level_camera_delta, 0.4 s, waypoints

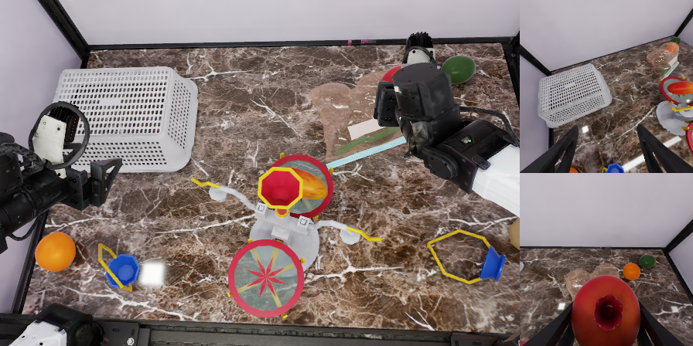R 209 609 434, 4 51 86, 100 0 -5, 64. L -306 560 289, 31 60 74, 92 0 -39, 77. Camera 850, -7 91 41, 100 7 0

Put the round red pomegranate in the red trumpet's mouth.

R390398380498448498489 L500500500500500500501
